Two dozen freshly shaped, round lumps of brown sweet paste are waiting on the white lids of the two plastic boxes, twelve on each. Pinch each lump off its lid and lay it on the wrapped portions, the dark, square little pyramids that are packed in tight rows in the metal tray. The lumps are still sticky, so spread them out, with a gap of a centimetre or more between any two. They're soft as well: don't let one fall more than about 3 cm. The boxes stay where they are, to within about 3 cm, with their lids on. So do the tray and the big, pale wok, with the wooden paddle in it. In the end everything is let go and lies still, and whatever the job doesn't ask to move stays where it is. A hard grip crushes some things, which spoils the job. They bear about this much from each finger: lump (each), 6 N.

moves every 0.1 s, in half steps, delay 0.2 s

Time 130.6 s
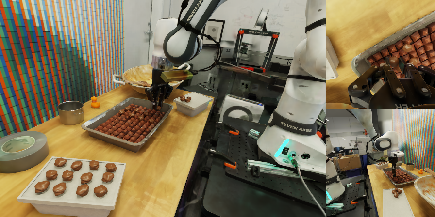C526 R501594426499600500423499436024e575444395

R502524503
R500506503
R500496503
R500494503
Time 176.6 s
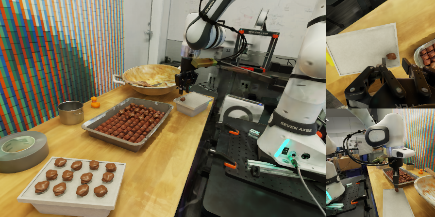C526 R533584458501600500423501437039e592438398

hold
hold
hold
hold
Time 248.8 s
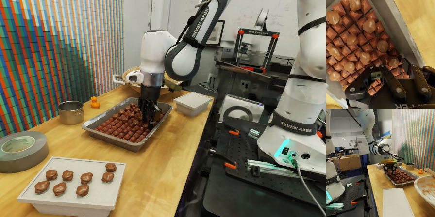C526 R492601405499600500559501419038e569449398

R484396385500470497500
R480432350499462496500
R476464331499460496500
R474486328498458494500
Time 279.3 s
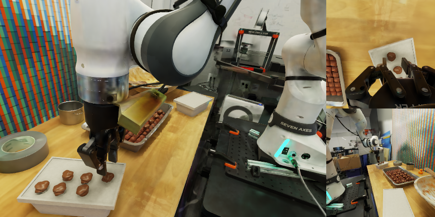C526 R475585327501600501469501405036e562452369

R488546497
R486534495499500506500
R485524496500500507500
R490514500500500507500
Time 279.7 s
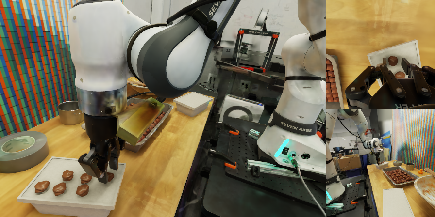C526 R476591327503600500469501405036e559455368

R497508502500500507500
R497504502500500507487
R497504502500500507487
R497504502500500507488
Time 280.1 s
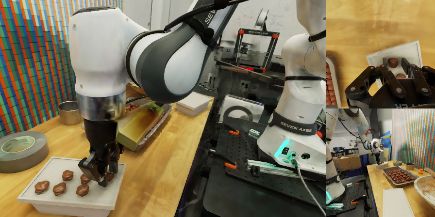C526 R476593327503600500469501405035e558456368

R497504502500500507500
R498504504502500506500
R500504503
hold
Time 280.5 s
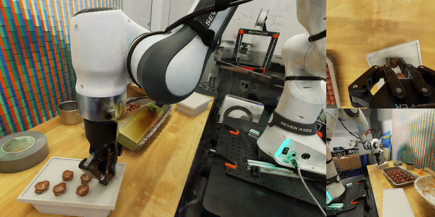C526 R475593327502600500469500405023e558456368

hold
hold
hold
hold
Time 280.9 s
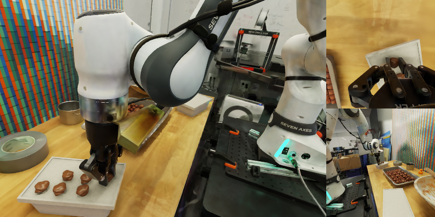C526 R475594327500600500469500405023e558456368

R507490502
R511482504
R511472504
R511460504
R504458502
R500460500
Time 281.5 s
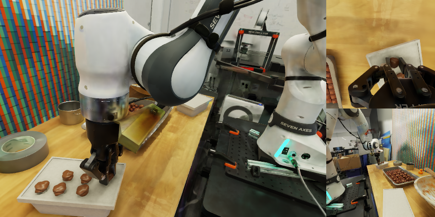C526 R475593327500600501469500405023e559455368

R504472499
R507480500
R510486500
R512488499
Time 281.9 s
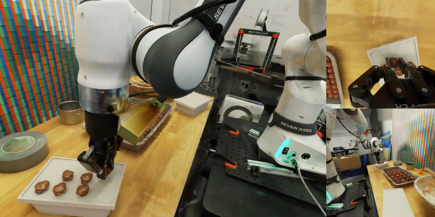C526 R474589327498600501469500405023e560454368

R512488499
R512488499
R508488497
R506490495
R502494496
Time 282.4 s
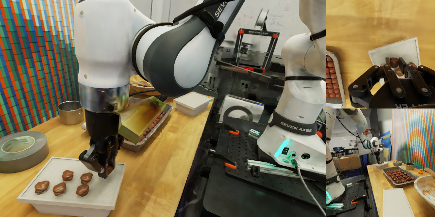C526 R475589328499600502469501405023e561453368

hold
hold
R497502500
R497504500
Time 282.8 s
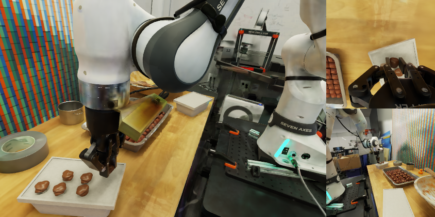C526 R476587327500600501468501405023e562452368

R498504497
R498504497
R498504497
R496504498
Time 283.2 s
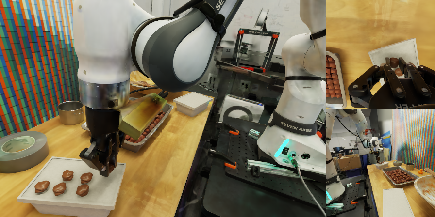C526 R476587327500600501469501405023e562453369

R497504500
R497504500
R497504500
R497504500
R496502498
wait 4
R505490514
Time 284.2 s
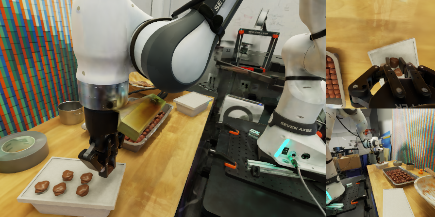C526 R475588327500600501469501405023e561453369

R508480527
R506480568
R506478605
R512480646
R520484670
R525486681
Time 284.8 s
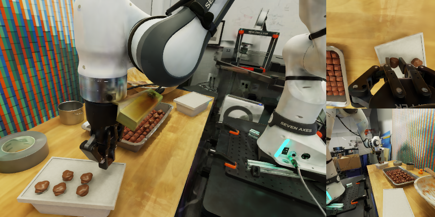C526 R473587335501600500469500405023e562452372

R527486680
R526486675
R524488669499500506500
R524502662499500506500
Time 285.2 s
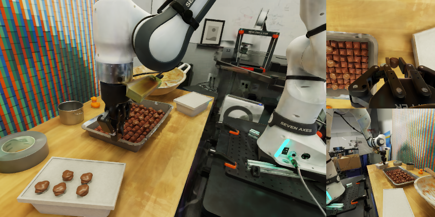C526 R474586362503600500469501405023e564450380

R522516656500500507500
R515544624500498507500
R507568592500498507500
R500580547
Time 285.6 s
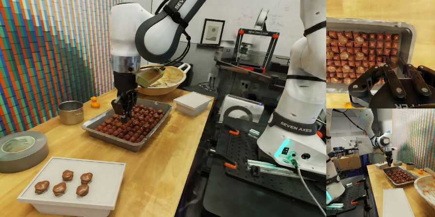C526 R475588388503600500468501405023e566449387

R497584520
R500568503
R501548502
R498524504
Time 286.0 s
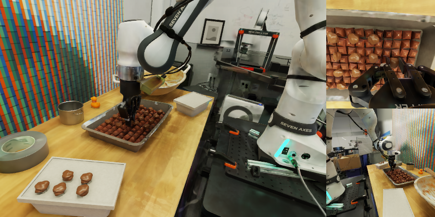C526 R477598397502600499468499405023e562453391

R496508508505498504500
R494498509505498504500
R493498508505498504500
R496498508505498504500
